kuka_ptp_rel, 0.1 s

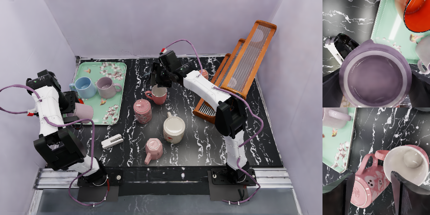R joints 37 119 108 -34 -9 37, 416 59 170, 48 53 -70, 22 -84 -49, 58. L joints 27 86 84 -81 -4 -76, 250 406 182, 8 11 -99, 97 23 10, 85. Camera -179 20 953, 50 1 -86, 0 -100 -1

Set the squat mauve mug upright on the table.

R: PTP_REL {A1 -0.20, A2 -0.15, A3 -1.43, A4 3.17, A5 -2.32, A6 1.90}
L: PTP_REL {A1 0.54, A2 0.17, A3 -0.37, A4 0.06, A5 3.79, A6 -0.43}
L: GRIP(44.3)
